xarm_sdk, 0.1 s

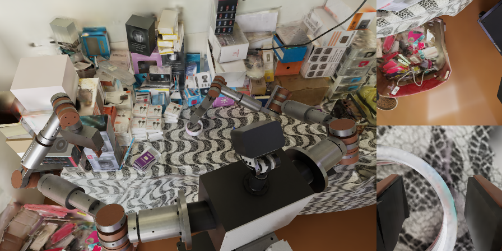R 578 -76 40, 29 20 -94, 56 -83 0, 35. L 381 461 322, -1 -2 -100, -66 -75 2, 72. Camera -287 303 1210, 57 -22 -79, -37 -93 -1
right.set_servo_cartesian([577.5, -76.2, 40.4, -179.8, -20.5, 34.3])
right.set_gripper_position(413)
left.set_servo_cartesian([380.7, 461.1, 321.5, 178.7, -0.1, -41.6])
left.set_gripper_position(850)

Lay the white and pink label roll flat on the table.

right.set_servo_cartesian([577.4, -75.9, 40.7, -179.8, -20.6, 34.3])
right.set_gripper_position(410)
